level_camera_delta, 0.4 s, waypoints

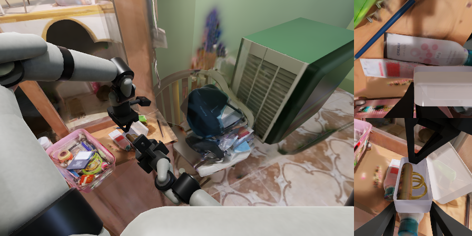R -133 523 368, -65 24 72, 67 -26 69, 40. L -195 502 425, -6 100 -5, 71 1 -71, 2. Base. Camera 581, -1 72 69, 100 1 0

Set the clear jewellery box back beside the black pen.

R500502500500500500490 L500500500500500500512 B500500500
